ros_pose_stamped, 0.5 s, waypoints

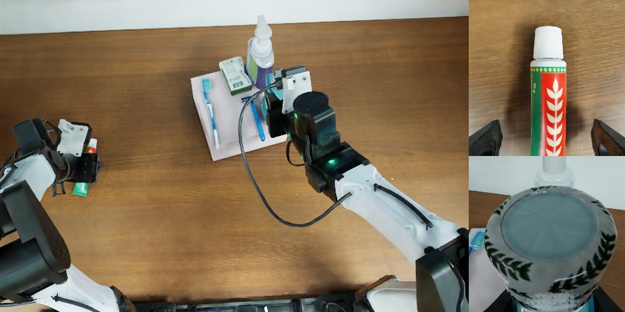R 426 -83 195, 87 24 -42, 26 -97 -2, 41. L 360 368 16, 40 -7 -92, -15 -99 2, 60. Camera 22 29 899, 36 -2 -93, -5 -100 0
right_pose: {position: {x: 0.4261, y: -0.0831, z: 0.1947}, orientation: {x: -0.837, y: -0.104, z: -0.532, w: 0.077}}
right_gripper: {position: 0.0409}
left_pose: {position: {x: 0.3599, y: 0.3679, z: 0.0158}, orientation: {x: 0.976, y: -0.073, z: 0.204, w: 0.023}}
left_gripper: {position: 0.0598}

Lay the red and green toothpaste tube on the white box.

right_pose: {position: {x: 0.4261, y: -0.0847, z: 0.1917}, orientation: {x: -0.841, y: -0.107, z: -0.527, w: 0.069}}
right_gripper: {position: 0.0000}
left_pose: {position: {x: 0.3632, y: 0.3688, z: 0.0178}, orientation: {x: 0.975, y: -0.073, z: 0.207, w: 0.022}}
left_gripper: {position: 0.0567}
